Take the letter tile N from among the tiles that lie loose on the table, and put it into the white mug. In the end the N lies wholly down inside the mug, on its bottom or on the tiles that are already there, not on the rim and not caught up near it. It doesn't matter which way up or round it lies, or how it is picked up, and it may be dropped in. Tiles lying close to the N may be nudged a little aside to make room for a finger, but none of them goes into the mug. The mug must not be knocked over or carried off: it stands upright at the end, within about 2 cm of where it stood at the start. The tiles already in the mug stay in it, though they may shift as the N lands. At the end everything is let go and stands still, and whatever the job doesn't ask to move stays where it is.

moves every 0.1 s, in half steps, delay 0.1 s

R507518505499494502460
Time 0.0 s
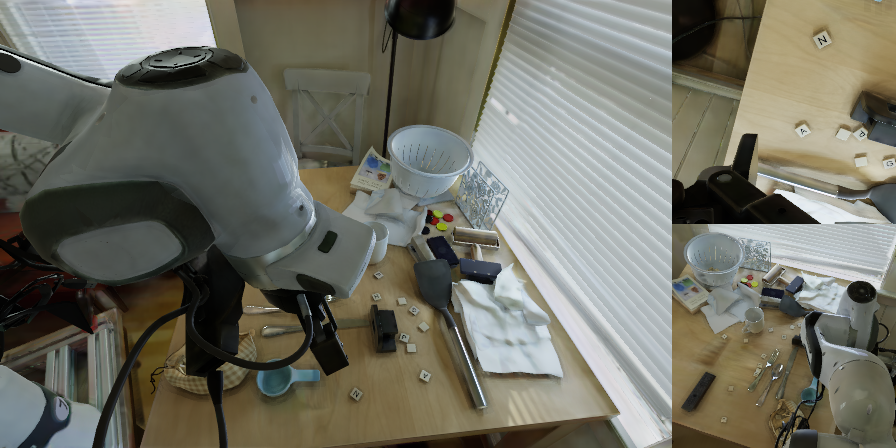C544 R494601305521598506464501593089e372496277

R513536510498490504460
R521562516498482505460
R529582519497476507460
R529578517497478507470
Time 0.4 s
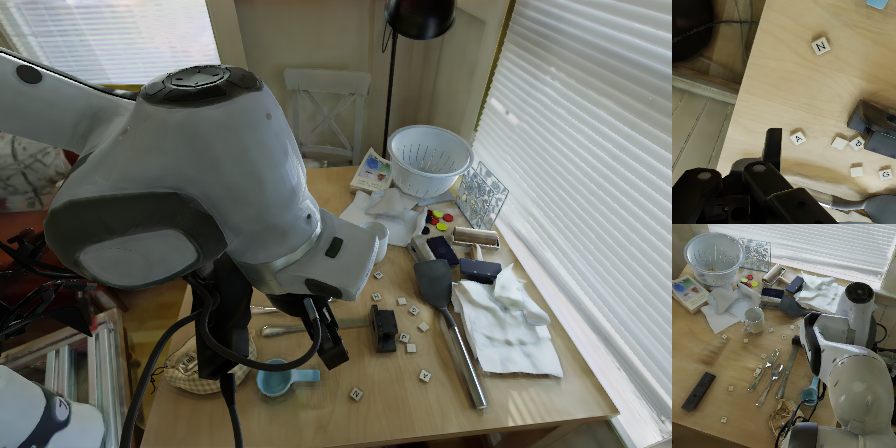C544 R494605306519598506460502592062e376496278

R533584519497478507479
R535586520497476507489
R535586520497474507500
R534592517496472509500
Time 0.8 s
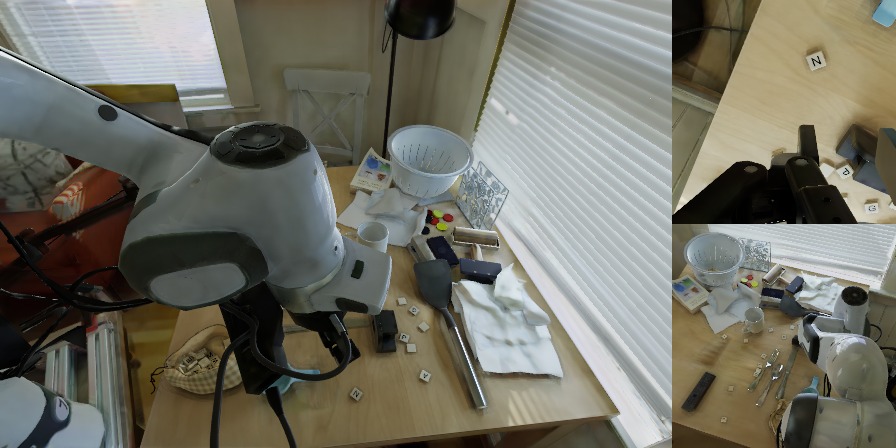C544 R497618309514599505450503586036e387496282

R535596515496472509500
R533596515496474509500
R533598515497474507500
R531598514497472507500
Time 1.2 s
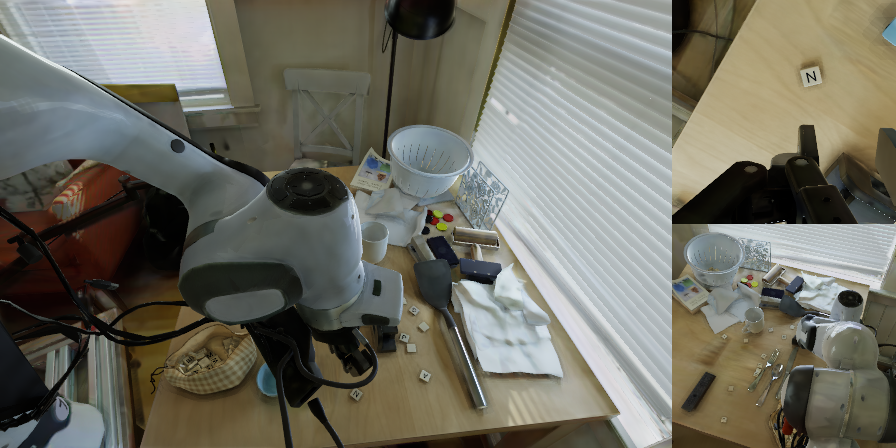C544 R499631311508600504439502579036e400498288

R529596513497472507500
R528596515497472507500
R527590514497476507500
R524580515498478505500
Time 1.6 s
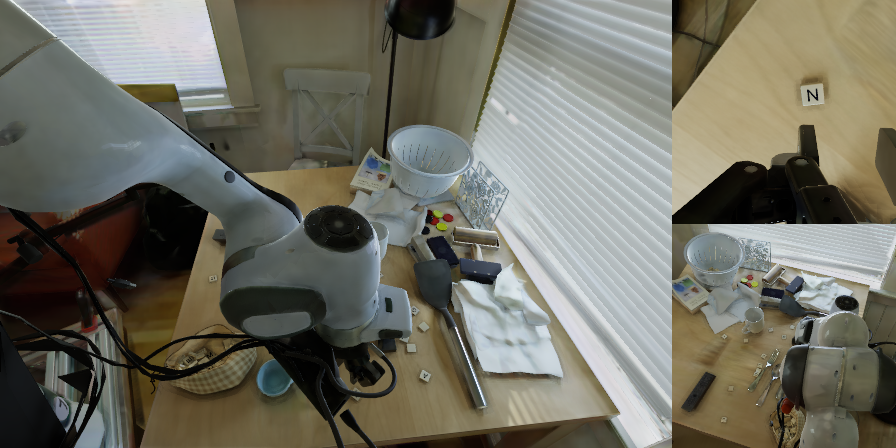C544 R501645311503600502429501571036e413503294

R521556512498484504500
R518546508499488502500
R517536505502490501500
R515532505502492501500
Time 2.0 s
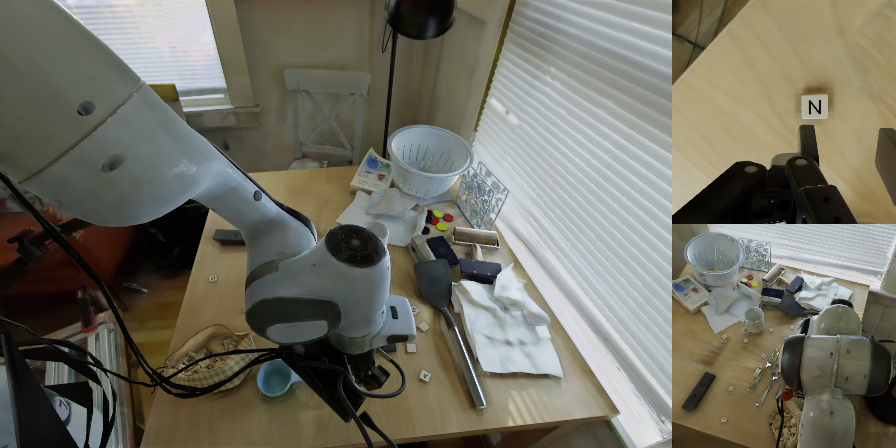C544 R503655313500600499424500565036e421508298

R514530504502492501500
R511524505503494499500
R511522505
R509520504
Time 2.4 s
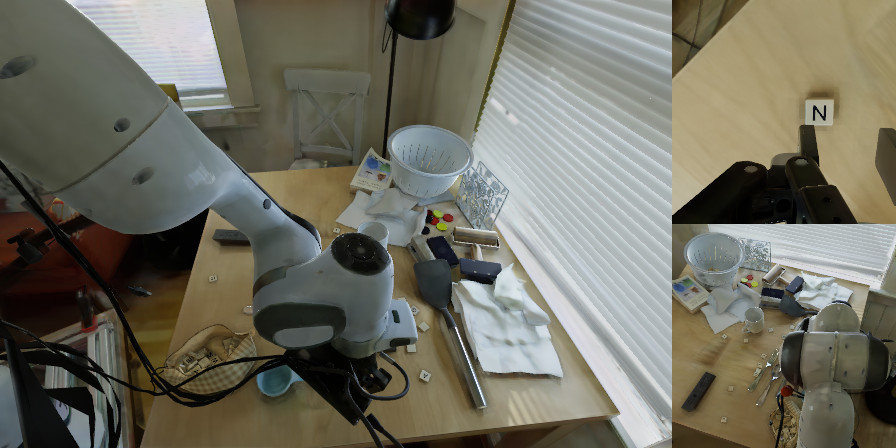C544 R503659313499600499422500562036e424510300

R509520504
R509516504
R507514503
R507512503
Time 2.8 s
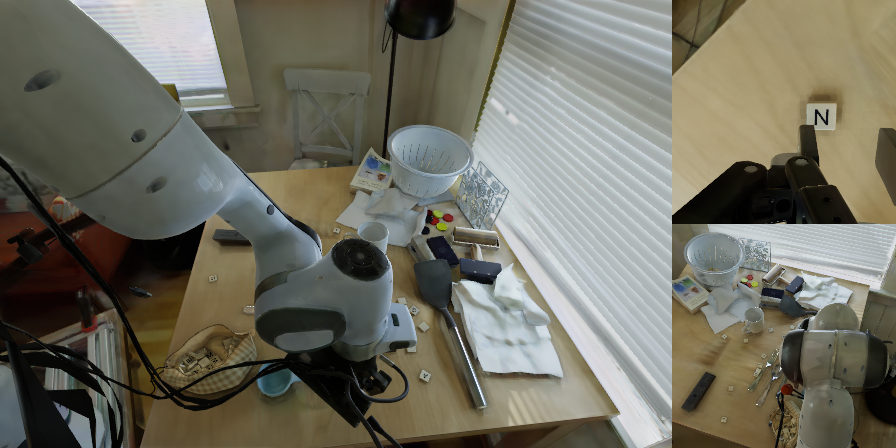C544 R504661313499600499422500562036e425511300

R507508503
R507506503
R507504505
R507502505
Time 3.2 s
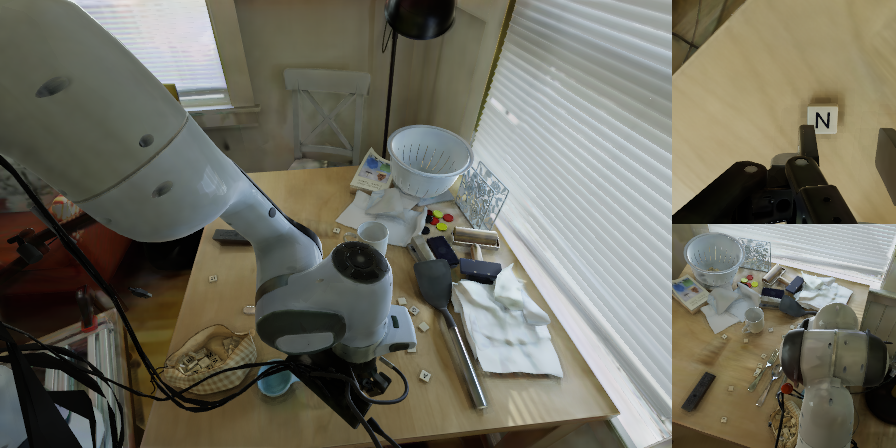C544 R504662313499600499422500562036e426512301

R507502505
R507502503
R505502502
R504502500
hold
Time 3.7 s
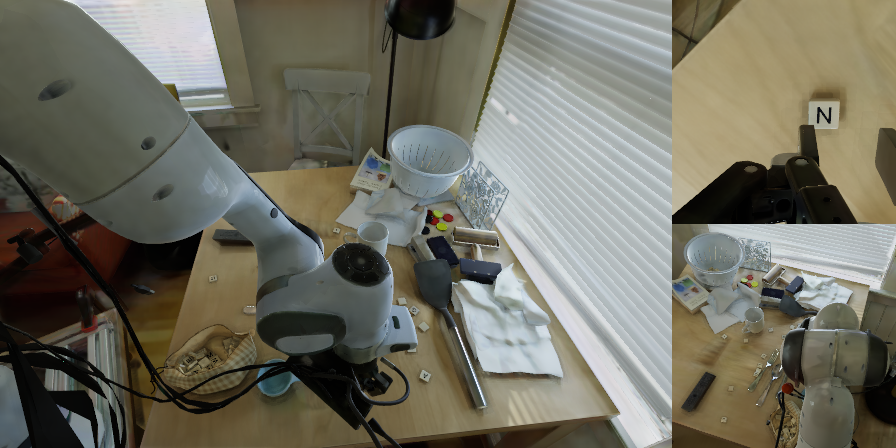C544 R504662313500600500421500562036e427512300

hold
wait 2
R503510497
R505522493500498500500
R505534493
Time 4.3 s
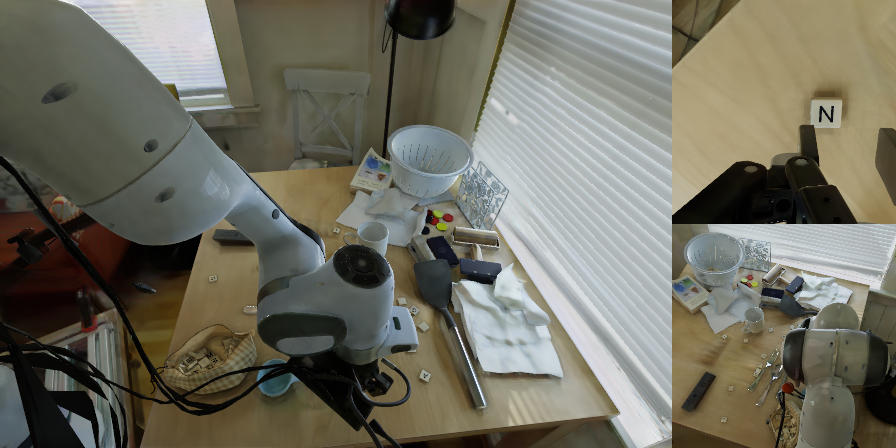C544 R505663313500600500421500561036e427513300

R505540493499496502500
R503538497
R504530500
R504522500
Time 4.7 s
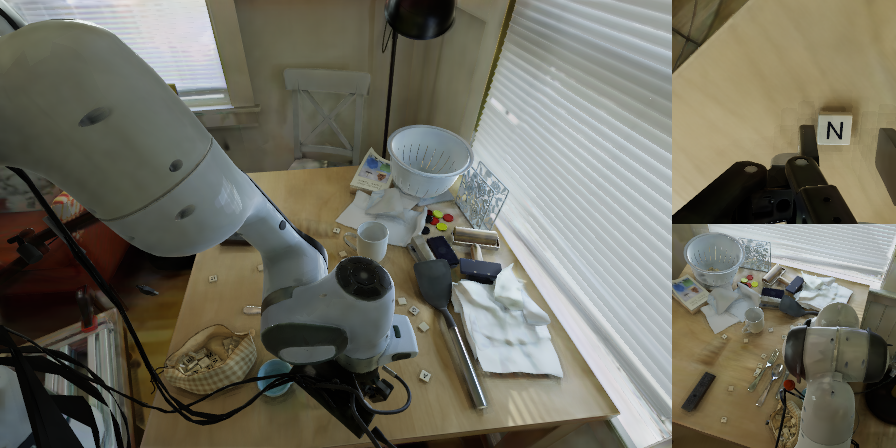C544 R505668312499600500420499560036e430515301

R504520500
R503518499
R503514499
R500512500
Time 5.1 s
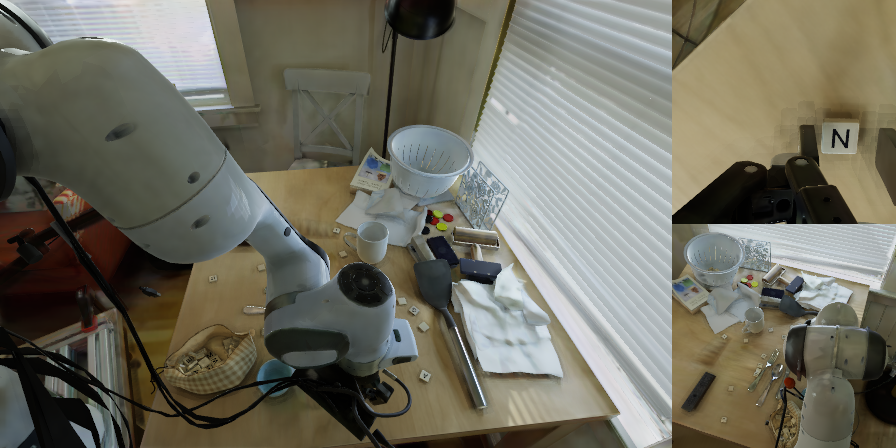C544 R505671312499600500420499560036e433517301

R500512500
R500508500
R500508500
R503504499
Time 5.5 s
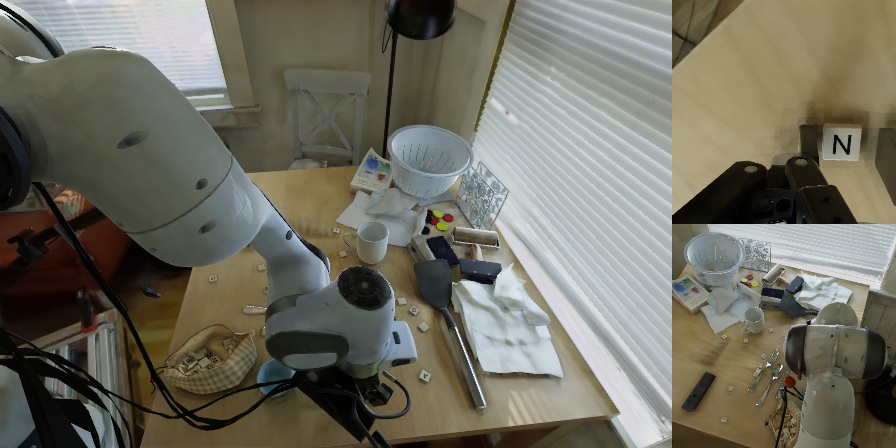C544 R505673312499600500420499560036e434518302

hold
hold
hold
hold
